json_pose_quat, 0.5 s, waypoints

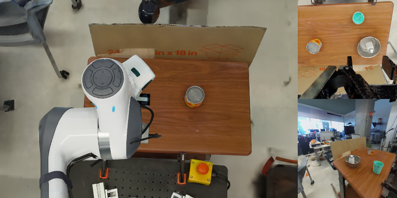R 430 75 374, 15 -1 -99, -6 100 -2, 53. Camera 185 -20 1291, 28 3 -96, 12 -99 0
{"arm": {"position": [0.430, 0.075, 0.374], "rotation": [0.076, -0.032, 0.997, -0.010], "gripper": 0.053}}

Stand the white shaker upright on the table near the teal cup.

{"arm": {"position": [0.476, 0.105, 0.299], "rotation": [0.054, -0.089, 0.995, -0.001]}}
